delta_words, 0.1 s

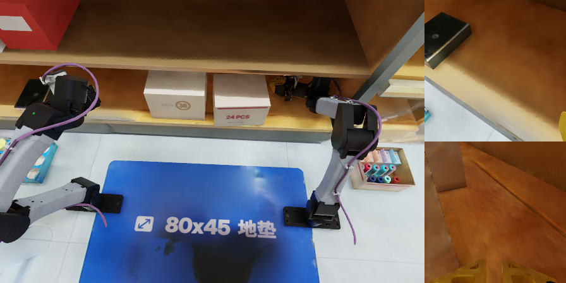R 259 736 665, -89 14 43, 44 3 90, 6. L -433 615 483, -44 51 74, 86 1 51, 92. Camera 914, 2 88 47, 100 -2 0

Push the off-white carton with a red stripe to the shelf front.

R right 17 up 8 near 48 tipnear 1 cw 6 tipright 4 open 16 L right 0 tipaway 0 open 1
